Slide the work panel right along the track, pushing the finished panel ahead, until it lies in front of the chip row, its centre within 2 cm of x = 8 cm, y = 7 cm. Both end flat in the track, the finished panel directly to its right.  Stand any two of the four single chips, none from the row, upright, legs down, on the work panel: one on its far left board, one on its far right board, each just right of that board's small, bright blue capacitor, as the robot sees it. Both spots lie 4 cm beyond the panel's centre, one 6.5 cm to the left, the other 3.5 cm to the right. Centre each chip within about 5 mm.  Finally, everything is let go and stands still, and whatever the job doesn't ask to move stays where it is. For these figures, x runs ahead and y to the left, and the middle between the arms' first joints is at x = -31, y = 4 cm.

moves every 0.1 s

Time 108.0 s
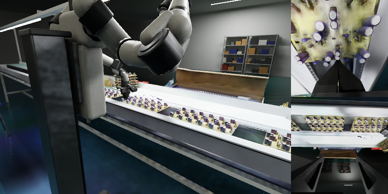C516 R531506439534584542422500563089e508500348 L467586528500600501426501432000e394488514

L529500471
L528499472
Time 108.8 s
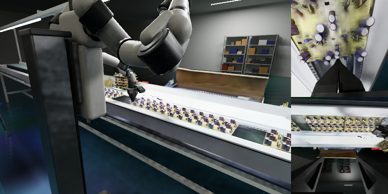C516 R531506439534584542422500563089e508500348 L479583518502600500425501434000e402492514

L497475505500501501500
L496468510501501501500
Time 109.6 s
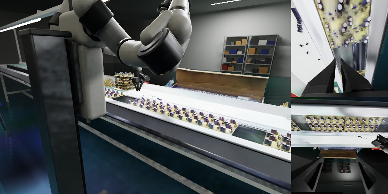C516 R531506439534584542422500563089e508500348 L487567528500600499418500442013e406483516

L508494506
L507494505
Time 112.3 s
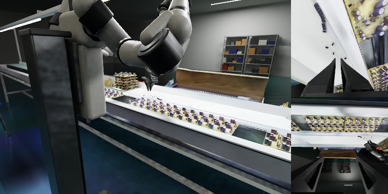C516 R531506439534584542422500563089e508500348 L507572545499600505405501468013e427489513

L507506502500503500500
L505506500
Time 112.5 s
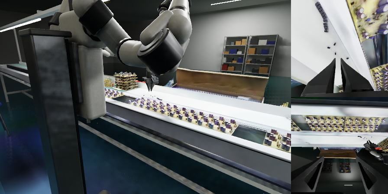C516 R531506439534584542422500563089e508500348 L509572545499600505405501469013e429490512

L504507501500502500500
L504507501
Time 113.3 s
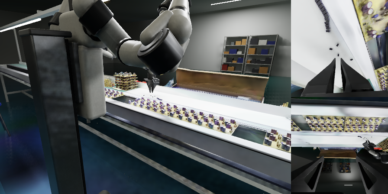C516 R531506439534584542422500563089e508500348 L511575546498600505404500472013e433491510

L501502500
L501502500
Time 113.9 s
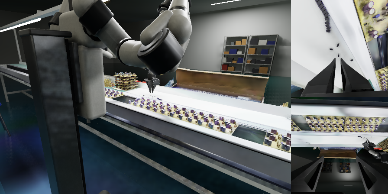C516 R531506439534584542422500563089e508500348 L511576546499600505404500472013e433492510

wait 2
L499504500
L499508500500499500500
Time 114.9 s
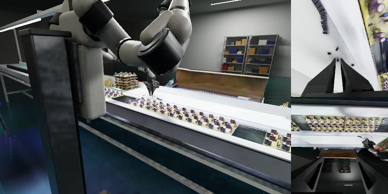C516 R531506439534584542422500563089e508500348 L510580546499600505404500471013e434494509

L501503500
L501503500
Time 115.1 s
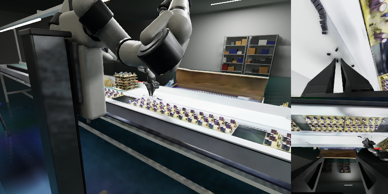C516 R531506439534584542422500563089e508500348 L510581546499600505404500471013e434494509

L501501500500499500495
L501500500500500500495
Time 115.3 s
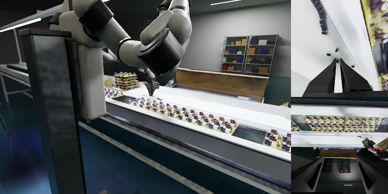C516 R531506439534584542422500563089e508500348 L510582546499600505404500471009e434494509

L501500500500500500495
L501500501500500500495
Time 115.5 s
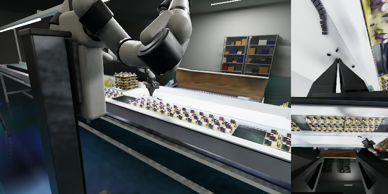C516 R531506439534584542422500563089e508500348 L510582546499600505404500471003e435494509

hold
hold
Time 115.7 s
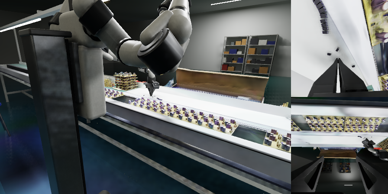C516 R531506439534584542422500563089e508500348 L510582546499600505404500471003e435494509

hold
hold
L500500500500500500507
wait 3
L500492500
L500485500
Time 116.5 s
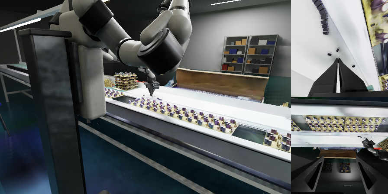C516 R531506439534584542422500563089e508500348 L511581546499600505404501471003e434494509

L493474494
L487466490501498501500
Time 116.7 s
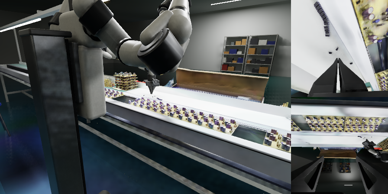C516 R531506439534584542422500563089e508500348 L511577544500600505404501471003e432492510

L478477484502497501500
L472491480502497502500
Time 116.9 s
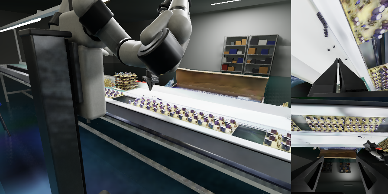C516 R531506439534584542422500563089e508500348 L509570541500600507405502470003e426488513

L470500476
L472501476501498501500
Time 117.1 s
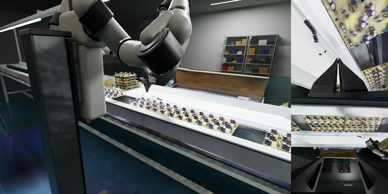C516 R531506439534584542422500563089e508500348 L501571534498600507405500469003e419487514

L474498476502497500500
L476498477
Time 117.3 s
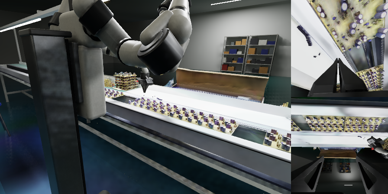C516 R531506439534584542422500563089e508500348 L497571529498600509405501468003e415485515

L484499487
L487505492
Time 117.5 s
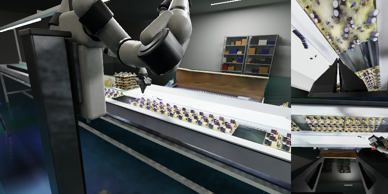C516 R531506439534584542422500563089e508500348 L495571526498600509405501468003e413484515

L488508491501498501500
L488511487
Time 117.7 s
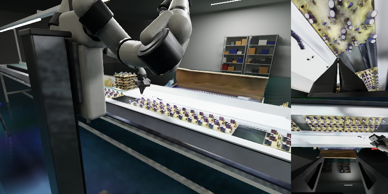C516 R531506439534584542422500563089e508500348 L493572524497600509406500467003e412485515

L491509490
L491507494
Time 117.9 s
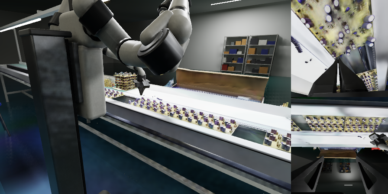C516 R531506439534584542422500563089e508500348 L492574523497600509406501467003e412485515

L493508498
L496508500
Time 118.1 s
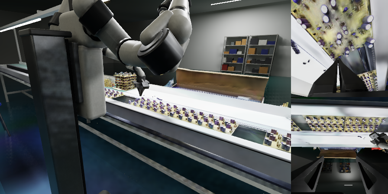C516 R531506439534584542422500563089e508500348 L491575522497600509406501467003e411486515

L497508500
L497508500
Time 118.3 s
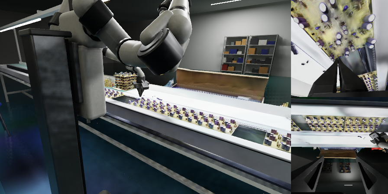C516 R531506439534584542422500563089e508500348 L491576522497600509406501466003e411486515

L499507499
L499508499
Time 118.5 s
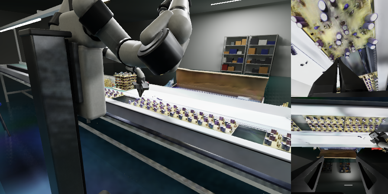C516 R531506439534584542422500563089e508500348 L491577522497600509406501466003e412487515

L499506499
L498503499
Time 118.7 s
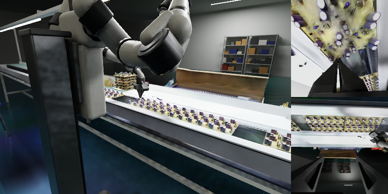C516 R531506439534584542422500563089e508500348 L491578523497600509406500466003e412487515

L499501499
L499501499
L499501499
L499501499
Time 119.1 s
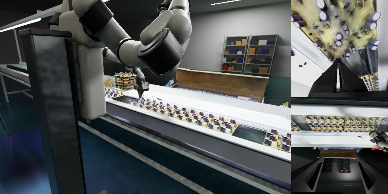C516 R531506439534584542422500563089e508500348 L491578522497600509406500466003e412487515

hold
hold
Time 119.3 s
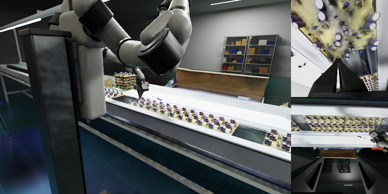C516 R531506439534584542422500563089e508500348 L491578522497600509406500466003e412487515

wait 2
L500503499
L500505499
L499506499
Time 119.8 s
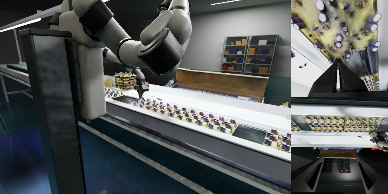C516 R531506439534584542422500563089e508500348 L491579522497600509406501467003e412488514

L498507500
L498507500
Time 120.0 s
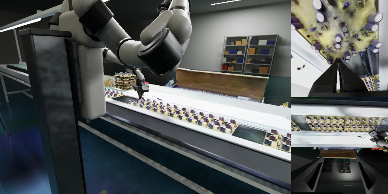C516 R531506439534584542422500563089e508500348 L491580522497600509406501466003e412488514

L499505500
L499505500
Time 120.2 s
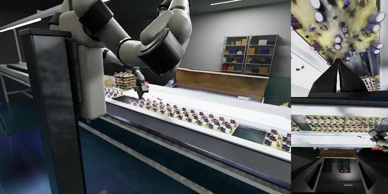C516 R531506439534584542422500563089e508500348 L491581522497600509406500466003e412489514

L500505501
L499503501500500500514
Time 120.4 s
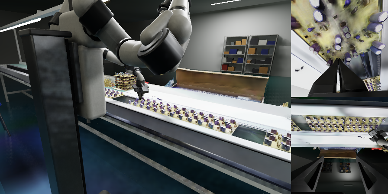C516 R531506439534584542422500563089e508500348 L491582522497600510406501466005e413489514

L499501500500500500508
hold
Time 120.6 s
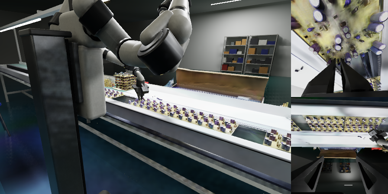C516 R531506439534584542422500563089e508500348 L491582522497600510406501466012e413489514

hold
hold
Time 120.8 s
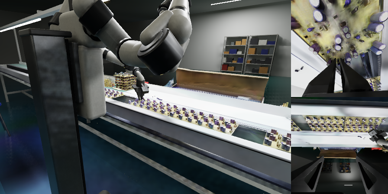C516 R531506439534584542422500563089e508500348 L491582522497599510406501466011e413489514

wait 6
L500499500
L500497500
L500492500
L499487500
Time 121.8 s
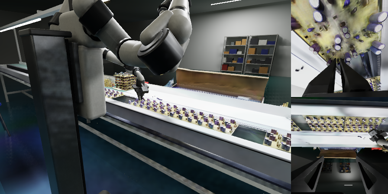C516 R531506439534584542422500563089e508500348 L491581522498599510406501467011e412489514

L501478500500502500500
L503471502499504500500
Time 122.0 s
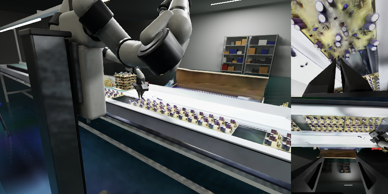C516 R531506439534584542422500563089e508500348 L491577522498599510405501469011e412486515

L512476509498510501505
L522483517498515500505
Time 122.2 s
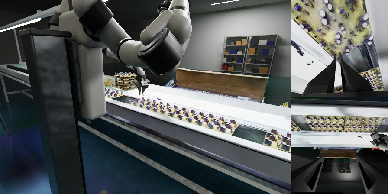C516 R531506439534584542422500563089e508500348 L494573523498600508402500478013e412484515

L528490523499516500500
L530494520499517500500
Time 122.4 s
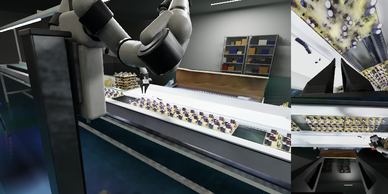C516 R531506439534584542422500563089e508500348 L498572528499600507401500490015e416484515

L531497517499516500500
L527498514499514500500
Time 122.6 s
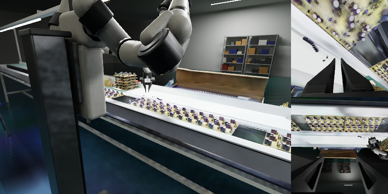C516 R531506439534584542422500563089e508500348 L503571532500600507400500499015e420485514

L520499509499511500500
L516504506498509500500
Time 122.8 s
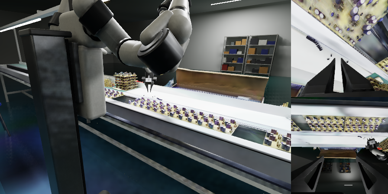C516 R531506439534584542422500563089e508500348 L507571534500600507400500507015e424486514

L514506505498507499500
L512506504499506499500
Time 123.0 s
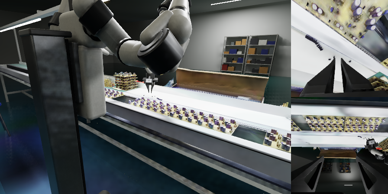C516 R531506439534584542422500563089e508500348 L508573536500600506401499514015e428487512

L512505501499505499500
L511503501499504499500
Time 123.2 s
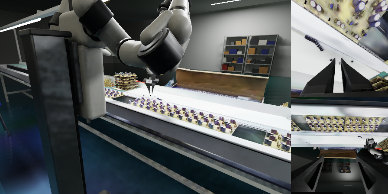C516 R531506439534584542422500563089e508500348 L510574537500600506401499516015e430488512

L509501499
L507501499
